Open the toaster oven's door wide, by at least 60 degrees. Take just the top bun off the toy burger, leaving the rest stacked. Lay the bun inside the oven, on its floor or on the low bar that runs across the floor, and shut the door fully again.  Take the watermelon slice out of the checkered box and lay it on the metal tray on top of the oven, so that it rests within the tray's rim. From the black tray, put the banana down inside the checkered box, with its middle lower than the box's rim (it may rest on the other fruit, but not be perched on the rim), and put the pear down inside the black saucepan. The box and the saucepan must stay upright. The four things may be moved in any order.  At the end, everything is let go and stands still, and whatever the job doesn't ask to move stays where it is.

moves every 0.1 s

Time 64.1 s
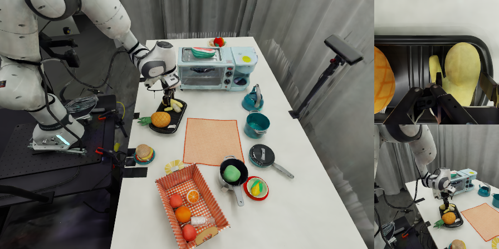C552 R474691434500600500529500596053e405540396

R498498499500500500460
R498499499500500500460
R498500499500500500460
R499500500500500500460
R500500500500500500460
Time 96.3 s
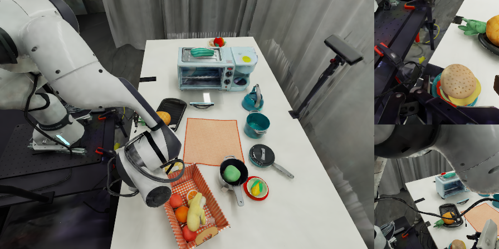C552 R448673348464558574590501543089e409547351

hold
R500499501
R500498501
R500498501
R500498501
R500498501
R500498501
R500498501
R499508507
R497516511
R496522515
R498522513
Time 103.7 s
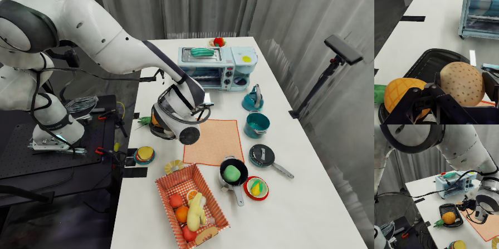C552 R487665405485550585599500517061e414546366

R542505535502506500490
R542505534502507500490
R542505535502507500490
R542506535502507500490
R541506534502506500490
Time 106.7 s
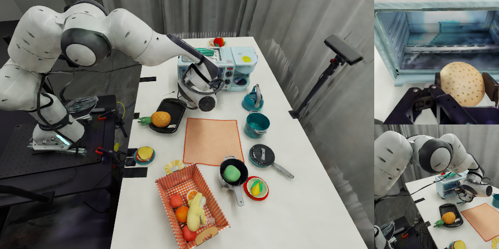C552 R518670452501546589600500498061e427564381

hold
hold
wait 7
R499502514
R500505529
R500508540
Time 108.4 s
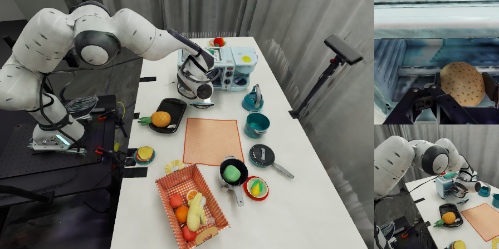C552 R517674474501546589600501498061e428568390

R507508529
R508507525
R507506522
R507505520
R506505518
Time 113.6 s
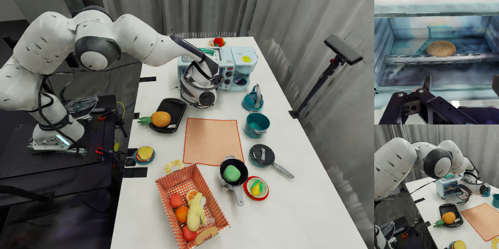C552 R524674464506545589600499494086e429570386

R487498489499495501500
R487498489500495501500
R488499488500495502500
R488500491500495502500
R488500494500496502500
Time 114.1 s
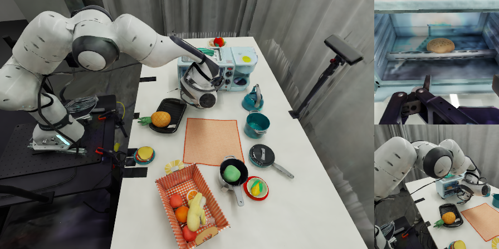C552 R524673460506545589600499494086e429569384

R488500497499496502500
R487500499499496502500
R487500499499495502500
R487500499499495502500
R490500499500497502500
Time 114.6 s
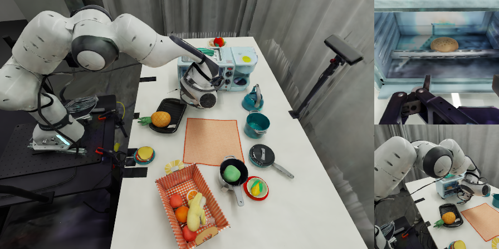C552 R522674460503546589600499497086e429569384

R494500499
R497500499
hold
hold
hold
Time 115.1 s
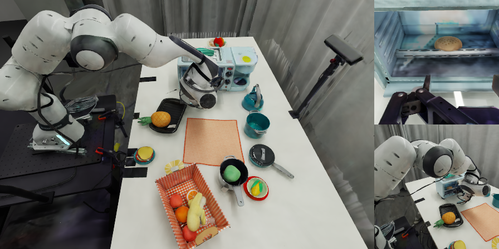C552 R521674459502546589600500498086e429568383

hold
hold
R508501488496500500478
R515502474492500500478
R520502465490500499480
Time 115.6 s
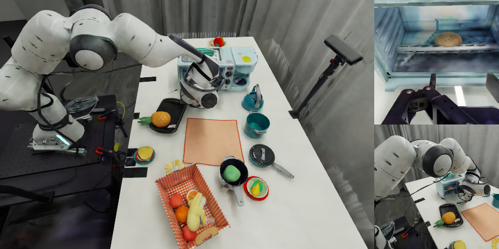C552 R521674456501549587600501498068e428568383

R526502459489501499469
R528503458489500499478
R527504462489500500479
R527505462489500500468
R528507463488500500477
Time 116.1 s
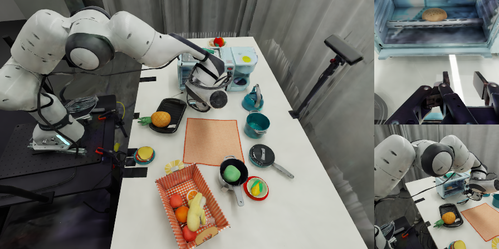C552 R529674439502562579600501497035e428568381

R527508465489499500479
R529514466489499500471
R530519466488499500481
R527522473489499499482
R524533481490499499492
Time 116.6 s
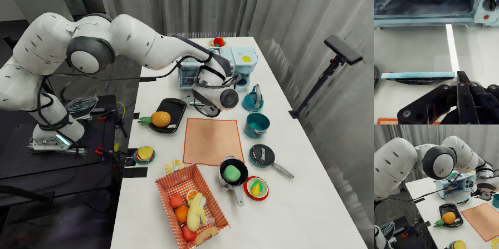C552 R536676424502572569600501497000e430571380

R522542487491499499500
R520545492492499499500
R518544502494499499500
R517539509496499498500
R517533514497499498500
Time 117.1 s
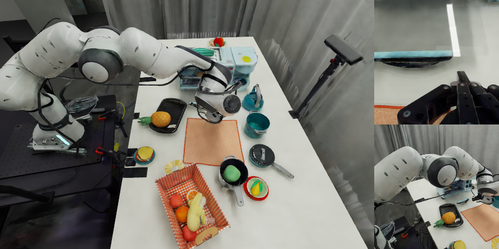C552 R538688421499576564600503498000e433580381

R516525512497500497500
R516518514498500497500
R515512514498500497500
R515509514498500497500
R514509514498500497500
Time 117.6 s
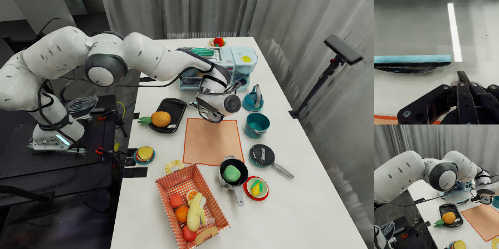C552 R539692425499577564600503498000e434585382

R513509514498500497500
R512510514498501497500
R512510514498501497500
R512510511498501496500
R512509509499501496500
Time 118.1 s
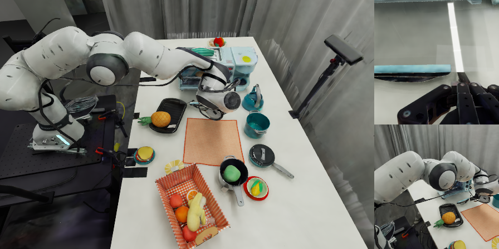C552 R539692428499577563600503498000e434586384

R511509506499501496500
R511509505499501497500
R511508505499500497500
R511508505499500497500
R509508505
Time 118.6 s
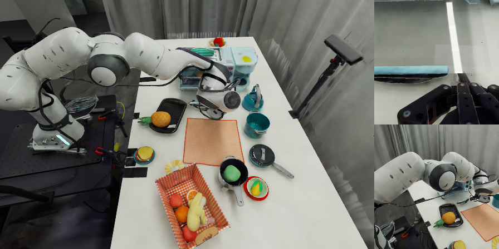C552 R541693429500578563600502498000e434587385

R507506504
R504504503
R503500501
R501498499
R500497498
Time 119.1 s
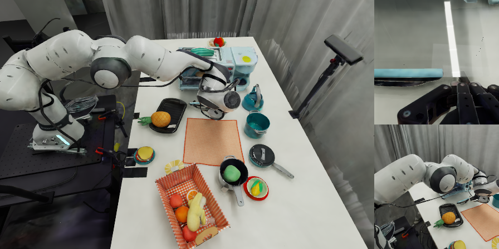C552 R542694430501578563600500498000e434590385

R499498498
R498499498
R498499498
R498499499
R497499500
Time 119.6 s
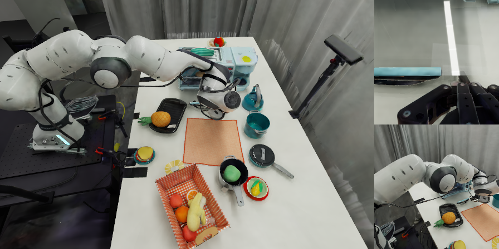C552 R543694430502578562600500498000e434589385

R497499500
R497499500
R497490501502500501500
R497481501
R497467505506500500500
R496454509509500500500
R495444517512500501500
R494436527515500501500
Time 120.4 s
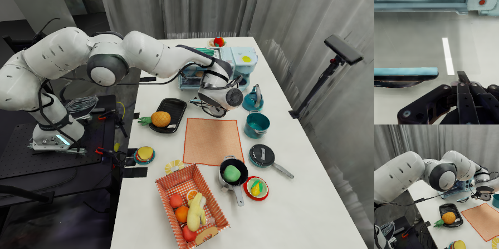C552 R544685430502575566600499497000e434585384

R494434538516499500500
R494436547516499500500
R493444554512499500500
R493452557509500501500
R493463554506500501500
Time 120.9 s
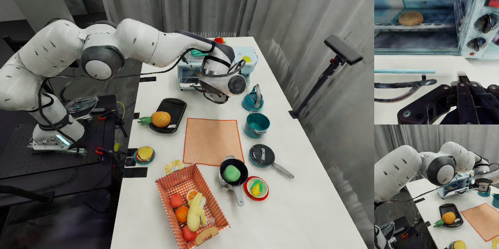C552 R544666444502567575600499498000e432578385

R493472549504500501500
R495480542503501501500
R497487529
R500490524
R502492521
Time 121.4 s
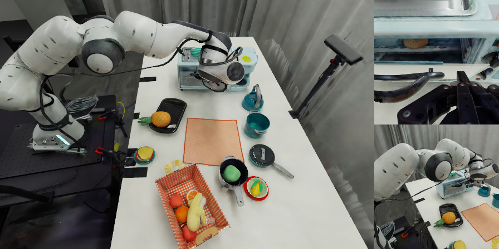C552 R542661455500566575600501499000e431576389

R503492520
R503492521
R504493519
R504494518
R504495517
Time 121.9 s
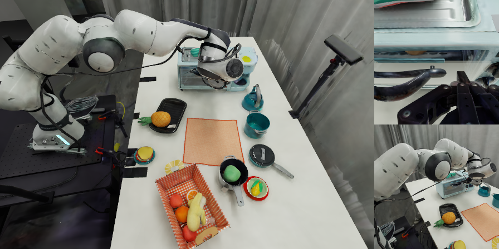C552 R542660459500566575600501499000e431576390

R505495517
R505496518
R505496516
R506497513
R506498510
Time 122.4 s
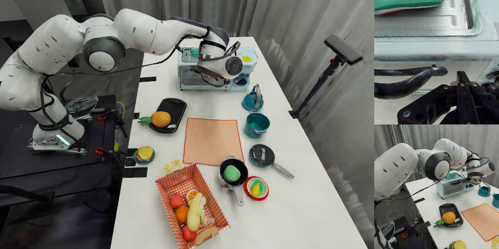C552 R541660462500566575600501499000e430576391

R506498508
R506498508
R506498508
R506498507
R505499506
